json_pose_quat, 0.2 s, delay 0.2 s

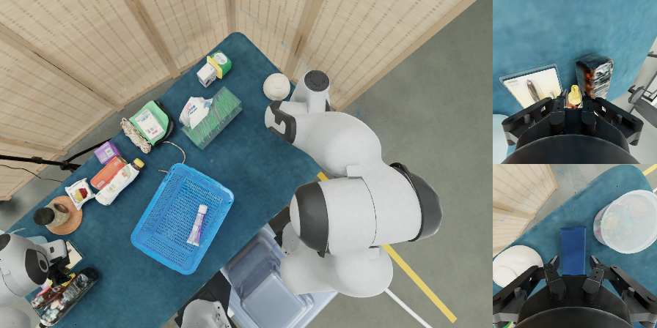R 399 -533 58, 0 0 -100, -87 49 0, 66. L 457 539 57, -41 33 -85, -90 1 43, 27. Camera 288 -201 1016, 8 -6 -99, -62 -79 0
{"right": {"position": [0.399, -0.533, 0.058], "rotation": [0.000, -0.507, 0.862, 0.000], "gripper": 0.066}, "left": {"position": [0.457, 0.539, 0.057], "rotation": [0.039, 0.650, -0.710, -0.270], "gripper": 0.027}}

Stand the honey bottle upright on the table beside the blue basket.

{"right": {"position": [0.405, -0.532, 0.034], "rotation": [0.003, -0.508, 0.861, 0.002]}, "left": {"position": [0.446, 0.544, 0.036], "rotation": [0.034, 0.660, -0.701, -0.270]}}
